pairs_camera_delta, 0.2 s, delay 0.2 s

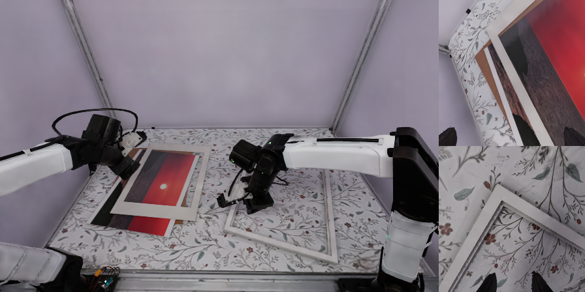R 91 189 649, -17 74 65, -25 -67 70, 29. L -320 43 716, -3 13 99, 72 69 -7, 89. Camera 650, -2 -77 -63

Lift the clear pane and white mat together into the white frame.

R: position x=-59 y=-33 z=+32 rotation rx=+7.3 ry=-22.2 rz=-5.9 grip=+1 | L: position x=-19 y=+21 z=+24 rotation rx=-13.6 ry=+3.3 rz=+18.9
